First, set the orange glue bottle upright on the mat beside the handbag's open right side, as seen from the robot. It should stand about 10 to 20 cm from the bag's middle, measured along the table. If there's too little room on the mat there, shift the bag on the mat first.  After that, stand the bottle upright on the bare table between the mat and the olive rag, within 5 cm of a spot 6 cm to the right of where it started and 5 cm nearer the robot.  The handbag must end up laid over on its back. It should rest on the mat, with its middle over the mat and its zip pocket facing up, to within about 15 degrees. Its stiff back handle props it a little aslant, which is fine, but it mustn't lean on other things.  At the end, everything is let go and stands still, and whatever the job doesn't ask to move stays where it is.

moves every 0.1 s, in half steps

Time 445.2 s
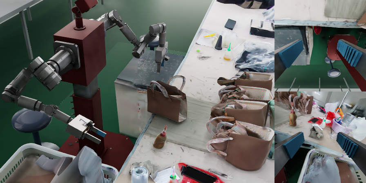C535 R456782551588534468478469407074e328749600 L539784731500600502466502406074e508754758

L509496488496502499500e503496497
R503498503 L532490452483510500500e512484487
R503498503 L557474411468518499500e525468476
L579454382456522497500e533454469
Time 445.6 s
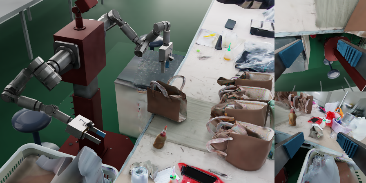C535 R456782551588534468478469407074e328749600 L548780719500599487457488411074e512749755

L590432367448524491500e536444464
L590418366447522487500e531442463
L579412378450518486500e526444467
L562424405460514489500e519454476
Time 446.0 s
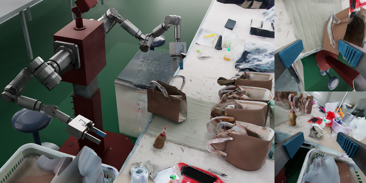C535 R456782551588534468478469407074e328749600 L566763693504588452441463428074e518738748

L537450444474508492500e512470485
L513480478489502498500e502490495
L502498493
hold
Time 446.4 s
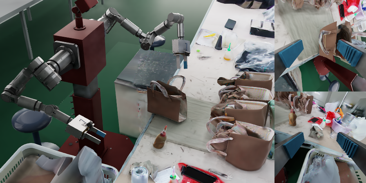C535 R456782551588534468478469407074e328749600 L569758687505583445438459433074e519734746

hold
hold
L502512493500500500490
L503522486500500500490
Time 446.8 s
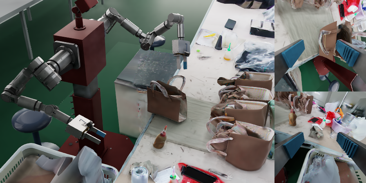C535 R456782551588534468478469407074e328749600 L569760687504584445438459433067e519735746

L503520486
L502520487500500500489
L503522484500500500490
L503522486
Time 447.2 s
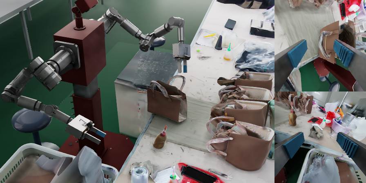C535 R456782551588534468478469407074e328749600 L570764684504584445438459433057e518736744

L502520487498500501483
L502520487498500501484
L502520487500500500494
L500520487
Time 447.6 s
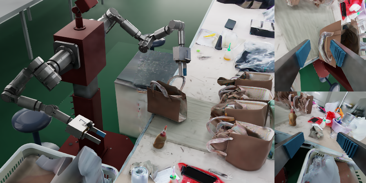C535 R456782551588534468478469407074e328749600 L570768681504583445438459433042e517738743

L500518487
L501514491
L501512491500500500495
L501512491
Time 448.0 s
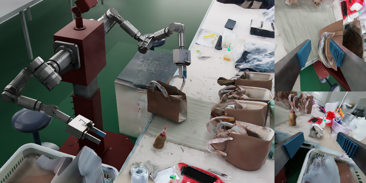C535 R456782551588534468478469407074e328749600 L570771679504584445438459433038e516739742

L500510494
L499506496498500501462
L499502498500500500462
L500502500500500500484
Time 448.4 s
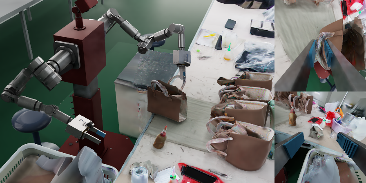C535 R456782551588534468478469407074e328749600 L570772678504583445438459433017e516739742

L500502500498500501484
L500502500500500500484
L502492499
L500484500
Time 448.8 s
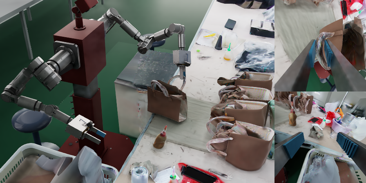C535 R456782551588534468478469407074e328749600 L570771678504584445438459433017e516739742

L500478500
L500474500
L500476500
L502488499
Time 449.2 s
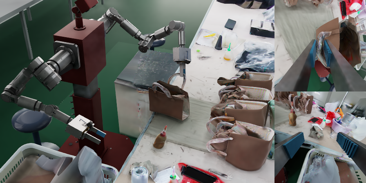C535 R456782551588534468478469407074e328749600 L570767678504584446438460433015e517737741

hold
hold
hold
L490498495498484501490
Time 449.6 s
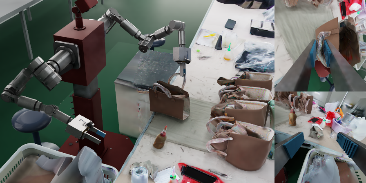C535 R456782551588534468478469407074e328749600 L570766678506584446440460431015e517737741

L480498490498470501490
L474504492500468500490
L476502492502468499490
L476502492503468501490
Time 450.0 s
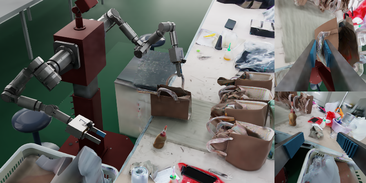C535 R456782551588534468478469407074e328749600 L564766676519584448458459419015e511747737

L476500492500468500490
L476502492500468500490
L476502492500468500490
L476502492500468500490
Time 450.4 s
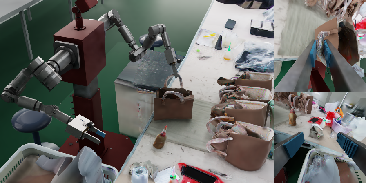C535 R456782551588534468478469407074e328749600 L559766675531583455481459411015e505753732

L476502492500468500490
L475502490500468500490e484514486
L476502492502466499490e488510491
L476504494502468499490
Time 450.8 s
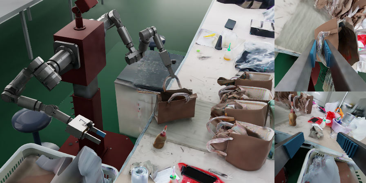C535 R456782551588534468478469407074e328749600 L554766672542583464504459409015e501755727

L476504492500468500490
L476504492500468500490
L476504492502468499490e495498487
L473506491500468500490e503494490
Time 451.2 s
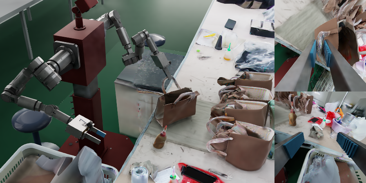C535 R456782551588534468478469407074e328749600 L548766670550583475526458413015e497756721

L474506492502470499490
L476506494502468499490
L476506492500468500490
L485514495500482500490e507496502
